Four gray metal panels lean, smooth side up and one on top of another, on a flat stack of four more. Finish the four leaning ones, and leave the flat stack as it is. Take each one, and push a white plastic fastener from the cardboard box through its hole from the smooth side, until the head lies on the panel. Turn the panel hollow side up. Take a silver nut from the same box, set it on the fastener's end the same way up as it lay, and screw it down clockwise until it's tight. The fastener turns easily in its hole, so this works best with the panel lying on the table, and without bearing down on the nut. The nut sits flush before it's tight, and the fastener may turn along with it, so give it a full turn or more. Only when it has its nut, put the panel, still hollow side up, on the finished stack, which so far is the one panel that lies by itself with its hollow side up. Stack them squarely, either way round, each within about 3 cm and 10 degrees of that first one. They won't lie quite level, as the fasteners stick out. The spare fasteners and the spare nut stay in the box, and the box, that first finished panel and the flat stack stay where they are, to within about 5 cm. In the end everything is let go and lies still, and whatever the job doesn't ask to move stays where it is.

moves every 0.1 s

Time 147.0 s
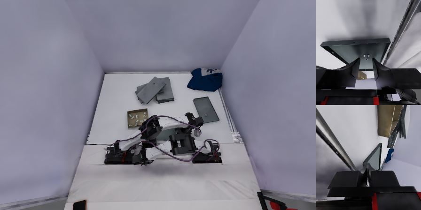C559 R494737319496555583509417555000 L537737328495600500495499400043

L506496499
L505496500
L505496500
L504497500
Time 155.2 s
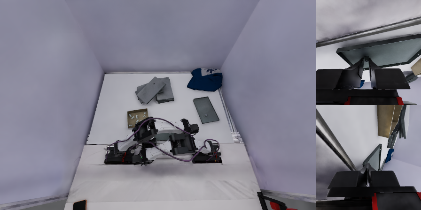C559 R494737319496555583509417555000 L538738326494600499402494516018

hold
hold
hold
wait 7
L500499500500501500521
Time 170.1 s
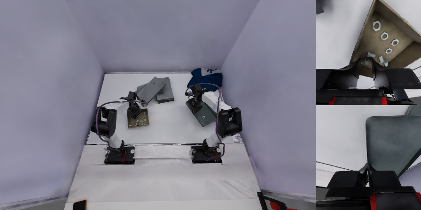C559 R570721365491599510590504543002 L453738363519597514562499422034

R527497536504512497499
R526497533504512497499
R523498529504511497499
R522497527504510497499
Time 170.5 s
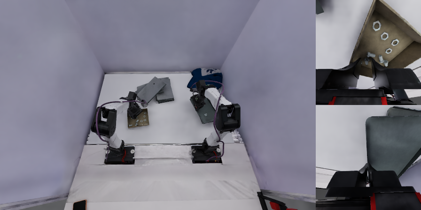C559 R577722373492599511595504531002 L453738363519597514562499422034

R520498526504509496499
R517498521503506496499
R514500518503505496499
R513501517504504496499
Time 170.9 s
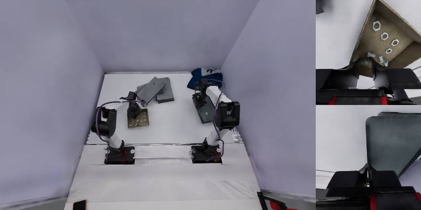C559 R580723376492599511597505524002 L453738363519597514562499422034

R513502515504503496499
R513503517504503496499
R513504518505503496499
R512504519505503496499
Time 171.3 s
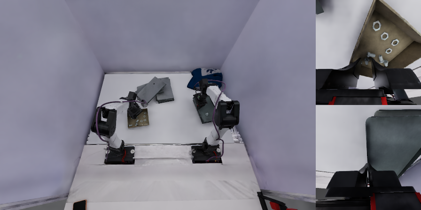C559 R581724377493599510598505521002 L453738363519597514562499422034

R511502519506502496499
R510499517506501496499
R509498516506501496499
R509498515505500496499
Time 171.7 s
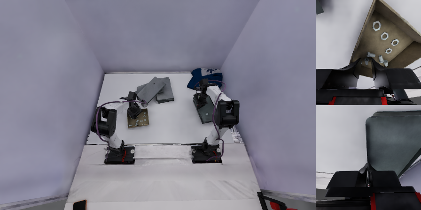C559 R582725377493599510598505520002 L453738363519597514562499422034

R509498515505500496499
R509498515505500496499
R508498514505500496499
R506498511504500496499
R504498506503500497499
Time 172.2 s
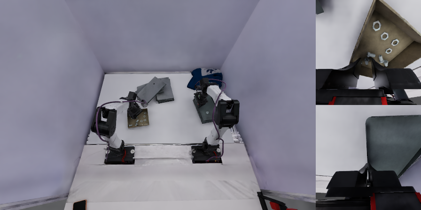C559 R583725381496599514598502519002 L453738363519597514562499422034

R502499502
hold
hold
hold
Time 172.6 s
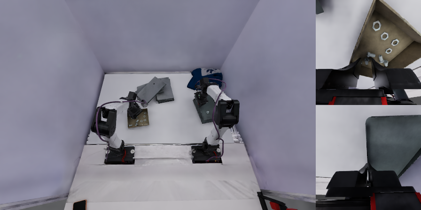C559 R584725381497599515598500519002 L453738363519597514562499422034

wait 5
R498505498496498500499 L500500500
R498511497493497500499 L499500499500499500500
R498515497491497499499 L499501499499499500494
R498518496490497499499 L499501499499499500494
R498516496493498499499 L500500500500500500467
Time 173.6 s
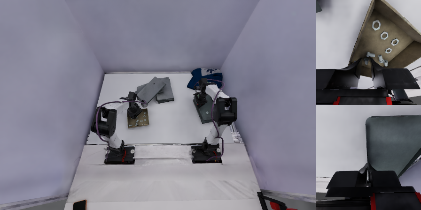C559 R584729382497600510598501520002 L452738363519597514562499422024

R498513496495498499499 L500500500500500500471
R498511496497498500499 L503486501500502500482
R498513497498498500499 L506471501500505500485
R498513497497498500499 L512458504500511500485
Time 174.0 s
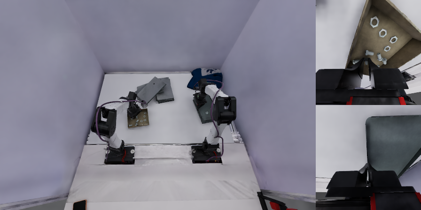C559 R584731382497600509598501520002 L452736361518598510562497422015

R498514495497498500499 L518448510503517499485
R498512492496498500514 L524454509504522498490
R498509492496498500506 L527466503502526498490
R498506491496498500515 L527487499500527498490
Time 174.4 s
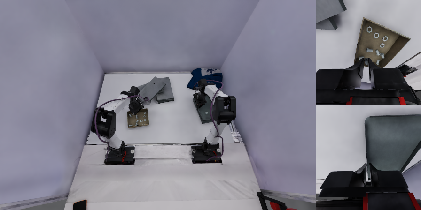C559 R584732383498600510598500521009 L457725365520597510548499412015

R496505491496499501508 L527501501500527498490
R496500491496499501509 L527520503500526498490
R496495491496499501500 L526532505500524498490
R496494491496499501500 L522526508502518497490
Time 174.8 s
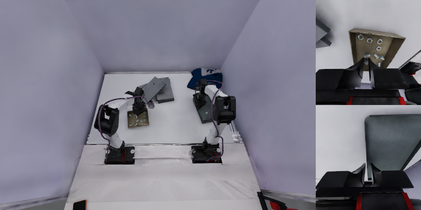C559 R585732382499600509598499521018 L463731364520598502528497404015

R496480492496499501500 L519526507503514496490
R496469494497499501500 L516524508503511496490
R496468496 L515519507503509496490
R496477493 L514513506502507496490
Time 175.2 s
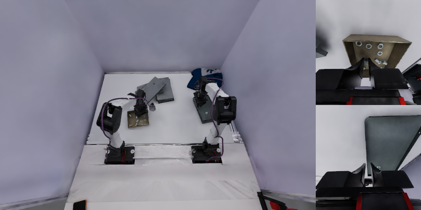C559 R585726383499600508598499521018 L464735364521598501522497402015

R496486490498499502500 L513511506502506496490
R495491490498499502500 L513511506502506496515
R495492493 L513511506502506496515
R495492494 L513510506502506496514
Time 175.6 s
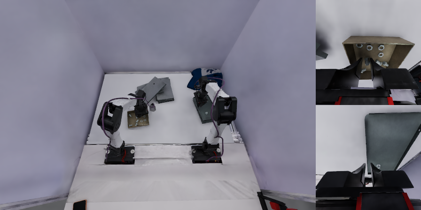C559 R585725382499600507598499521018 L464737365521598501520497402028

R495493494 L511505503502505496500
R495493495 L510501502502504497500
R496496497 L506500501501502498500
R497498498 L502499500
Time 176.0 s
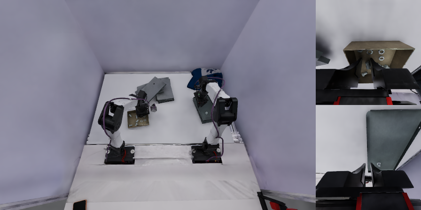C559 R584723381499600507598499521018 L467739366524597502516498401029

R498501499
hold
hold
hold
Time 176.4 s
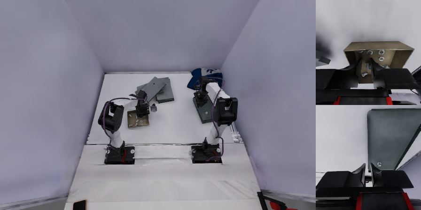C559 R584723380498600506598500522018 L467739366525597502516498401029

L499490500499499504500
L499483499499499507500
L499477500499499509500
L499477502500499509500
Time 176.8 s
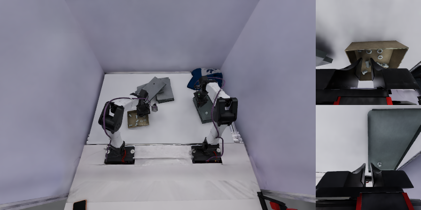C559 R584723380498600506598501522018 L469735366522598501513498401029

L496481501498498514500
L494485499497497520500
L494492499497496520500
L492500498497496519500
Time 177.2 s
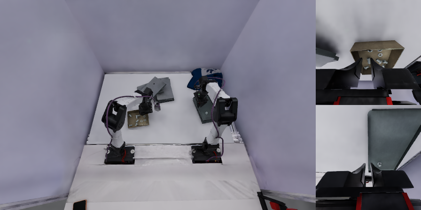C559 R584723380498600506598501522018 L471732367510599500512499401029

L488504497497495517500
L488504499498495515500
L492502502500496513500
L494499502501497509500
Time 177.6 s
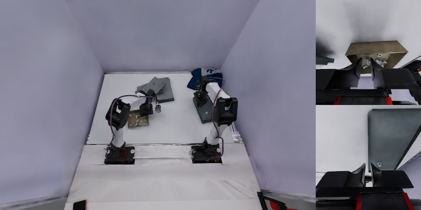C559 R584723380498600506598501522018 L469735366499600497513497401029

L495496503502497507500
L495494503502497505500
L495494503501497505500
L496494503501497504500
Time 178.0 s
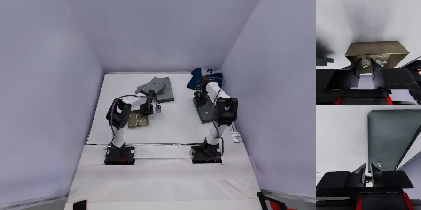C559 R584723381498600507598501522018 L469735366497600497514498401029

L496494503501498504500
L497496502501498503500
L497498500
hold
